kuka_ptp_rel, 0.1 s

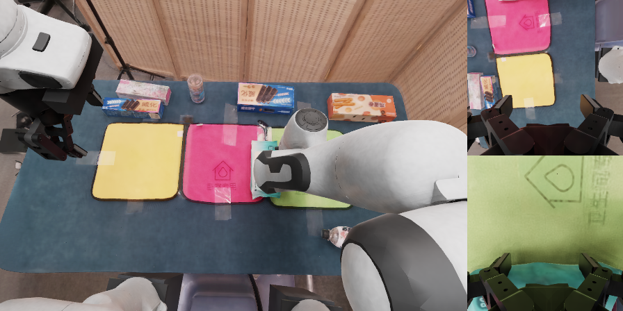R joints 15 18 -2 -143 2 161 52, 449 -146 23, -1 0 -100, -100 -9 1, 85. L joints 0 -42 1 -132 0 91 45, 327 252 461, 2 -1 -100, -100 -1 -2, 85. Camera 158 -4 833, 37 3 -93, 12 -99 1

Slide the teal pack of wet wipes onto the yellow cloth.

R: PTP_REL {A1 1.63, A2 0.40, A3 0.05, A4 0.74, A5 -0.07, A6 -0.40, A7 1.61}
L: PTP_REL {A1 0.00, A2 0.64, A3 0.01, A4 2.17, A5 -0.03, A6 -1.68, A7 -0.01}
